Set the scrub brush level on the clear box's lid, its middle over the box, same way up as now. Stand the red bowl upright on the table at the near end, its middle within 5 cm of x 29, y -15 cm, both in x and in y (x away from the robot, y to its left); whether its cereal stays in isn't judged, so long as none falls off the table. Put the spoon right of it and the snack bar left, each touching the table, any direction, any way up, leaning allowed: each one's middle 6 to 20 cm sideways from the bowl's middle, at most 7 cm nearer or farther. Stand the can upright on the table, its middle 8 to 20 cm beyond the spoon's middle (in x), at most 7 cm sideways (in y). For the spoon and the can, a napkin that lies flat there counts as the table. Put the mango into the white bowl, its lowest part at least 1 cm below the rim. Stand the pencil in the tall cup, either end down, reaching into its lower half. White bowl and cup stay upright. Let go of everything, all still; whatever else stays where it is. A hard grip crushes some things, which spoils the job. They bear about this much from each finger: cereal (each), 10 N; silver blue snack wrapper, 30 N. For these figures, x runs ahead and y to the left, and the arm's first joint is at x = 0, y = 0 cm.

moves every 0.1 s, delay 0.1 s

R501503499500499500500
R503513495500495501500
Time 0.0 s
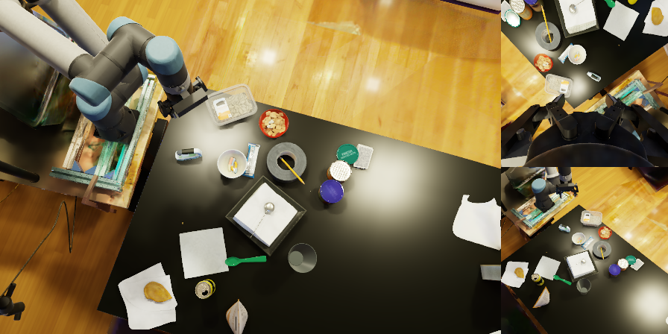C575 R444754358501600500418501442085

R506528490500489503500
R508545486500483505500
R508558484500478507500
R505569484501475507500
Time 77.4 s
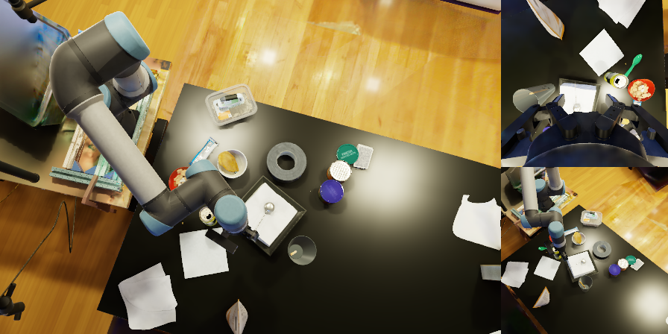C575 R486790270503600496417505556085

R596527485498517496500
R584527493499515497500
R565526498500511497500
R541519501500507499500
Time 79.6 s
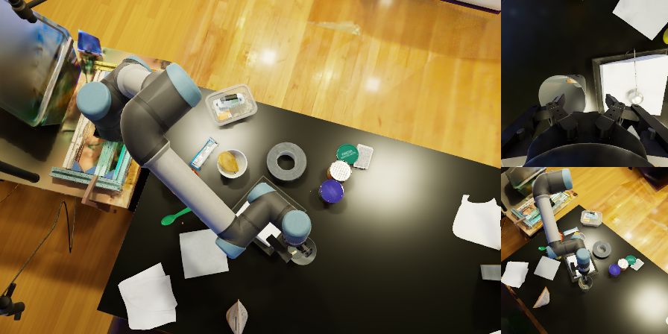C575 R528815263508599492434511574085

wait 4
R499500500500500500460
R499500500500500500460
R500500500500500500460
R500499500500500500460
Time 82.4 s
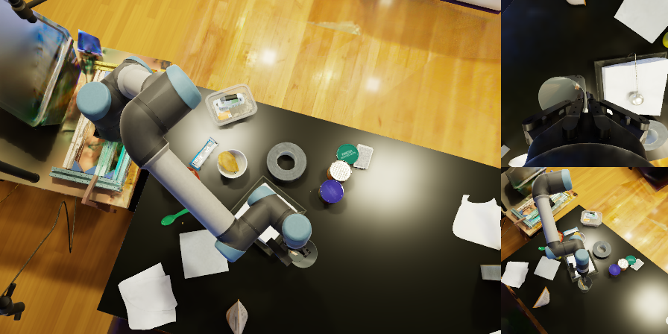C575 R528813260508599492434512574005

R500505498
R500506499
R499506499
R499507498
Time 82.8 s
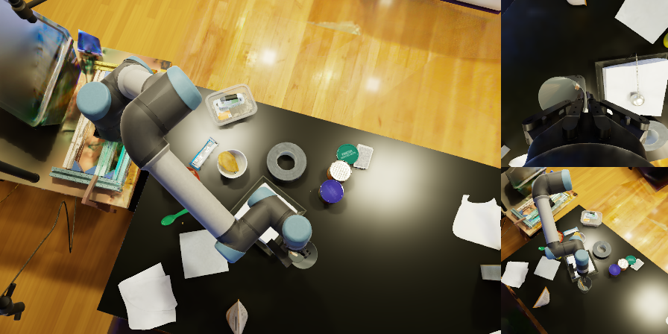C575 R528813260508599492434512574005

R500507498
R500507498
R500506499
R500506500
R500505500
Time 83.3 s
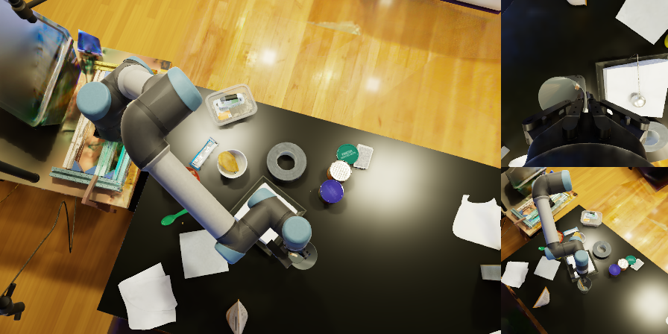C575 R528814259508599492434511574005

R500504500
R500502500
hold
hold
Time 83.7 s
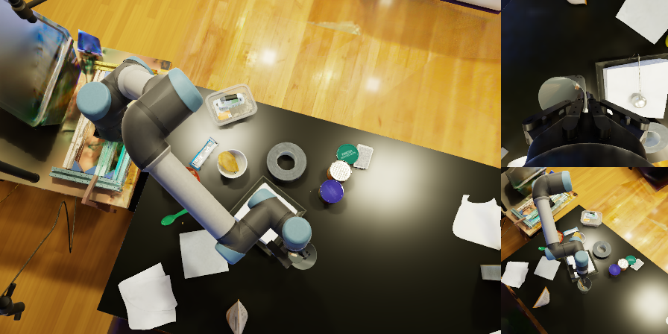C575 R528815259508599492434511574005

hold
R500500500500500500540
R500500500500500500540
R500494501500500500540
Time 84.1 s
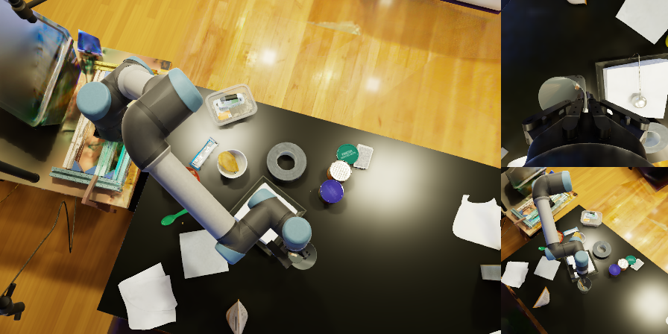C575 R528815259508599492434511574011

R499488501500500500533
R499482501500500500521
R499480501500500500508
R499479502
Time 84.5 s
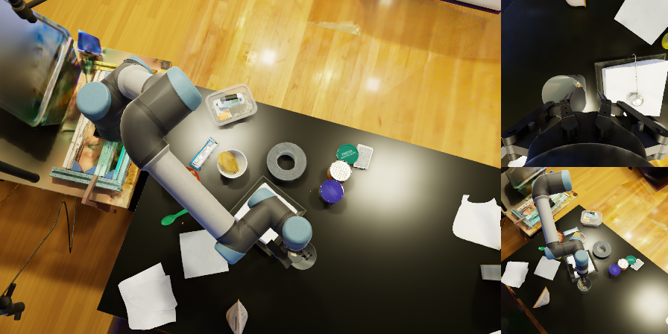C575 R528812259507599492434510574050

R499479502
R499480501
R499480501
R499479502
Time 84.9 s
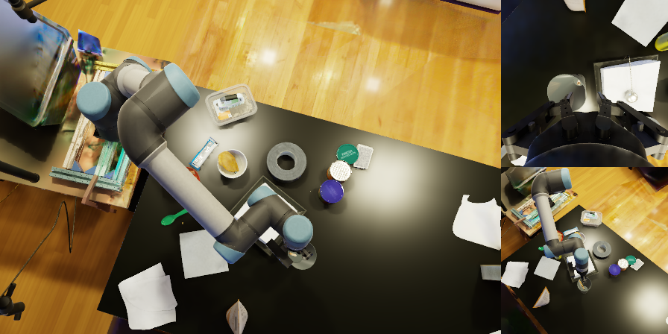C575 R527807260507599493434510574050

R499477502
R499477501
R499477501
R499478502
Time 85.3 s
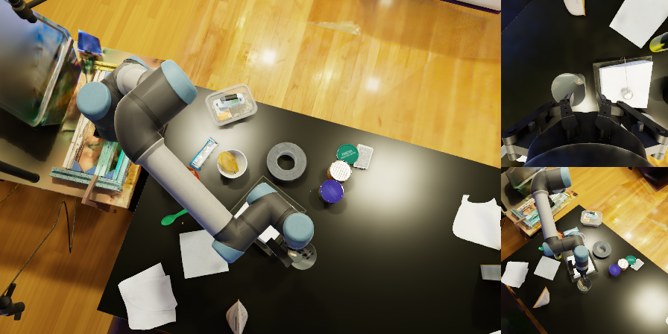C575 R527801260507599493434510574050

R499480502
R499486501
R500491501
R500494500
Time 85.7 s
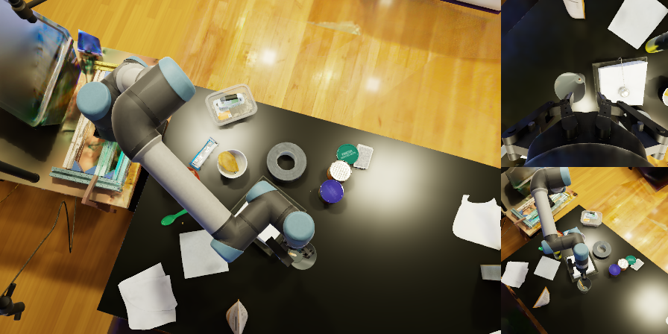C575 R526797261507599493434510574050

R500494500
R500496500
R500498500
hold
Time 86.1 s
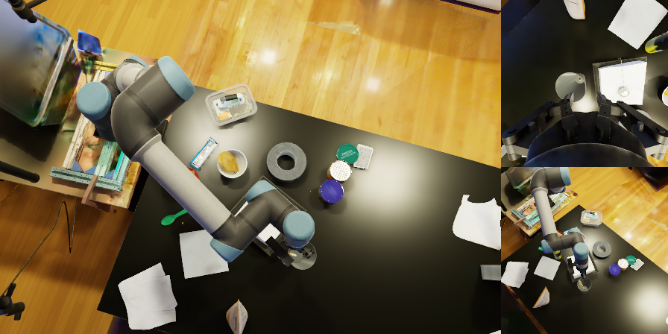C575 R526795261507599492434511574050

hold
hold
hold
hold
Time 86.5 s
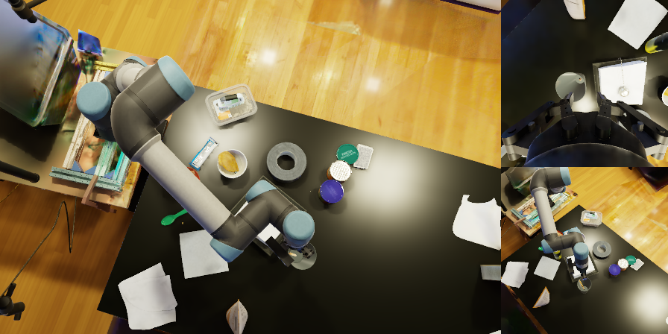C575 R527795261507599492434511574050

hold
hold
hold
hold
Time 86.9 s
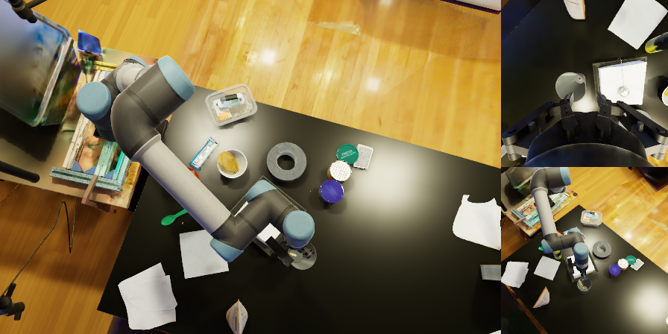C575 R526795261507599492434511574050

hold
hold
hold
hold
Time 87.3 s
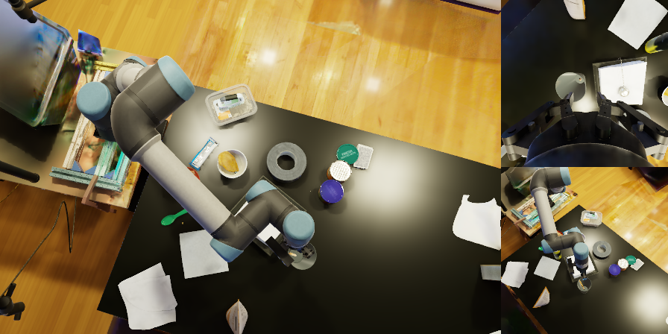C575 R526795261507599492434511574050

done
